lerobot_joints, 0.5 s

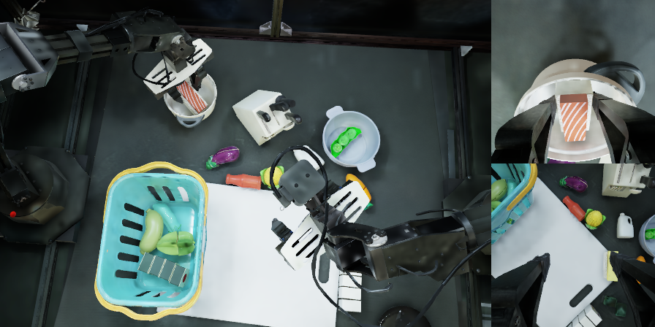R joints 19 -1 8 -35 69 74, -36 -46 240, 42 41 -81, 71 -71 0, 63. L joints 43 18 19 -2 54 -92, 252 184 33, -4 -2 -100, 72 -70 -1, 36. Camera -187 23 980, 29 2 -96, 7 -100 0
{"right_j1.pos": 18.7, "right_j2.pos": -0.5, "right_j3.pos": 7.8, "right_j4.pos": -34.5, "right_j5.pos": 68.9, "right_j6.pos": 74.3, "right_grip.pos": 98, "left_j1.pos": 43.3, "left_j2.pos": 17.8, "left_j3.pos": 19.2, "left_j4.pos": -2.3, "left_j5.pos": 53.8, "left_j6.pos": -91.8, "left_grip.pos": 56}

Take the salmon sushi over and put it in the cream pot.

{"right_j1.pos": 18.7, "right_j2.pos": -0.5, "right_j3.pos": 7.8, "right_j4.pos": -34.5, "right_j5.pos": 68.9, "right_j6.pos": 74.3, "right_grip.pos": 99, "left_j1.pos": 42.6, "left_j2.pos": 18.2, "left_j3.pos": 19.0, "left_j4.pos": -2.0, "left_j5.pos": 53.5, "left_j6.pos": -92.2, "left_grip.pos": 39}
